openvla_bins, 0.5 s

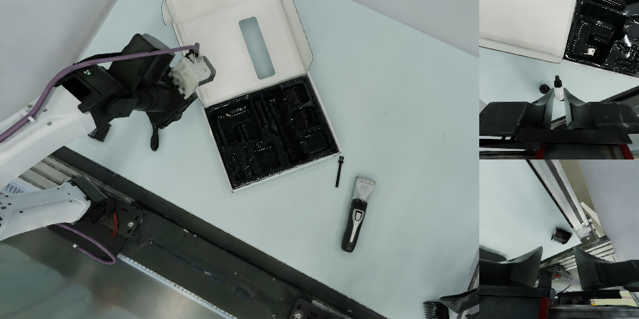R 458 329 643, 15 8 99, 46 88 -14, 70. L -140 -107 671, 38 -10 92, 56 82 -14, 21. Camera 757, 0 -17 -99

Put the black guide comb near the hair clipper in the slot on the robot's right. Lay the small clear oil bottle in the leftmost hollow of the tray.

126 129 124 137 165 154 209 160 156 123 125 116 55 25
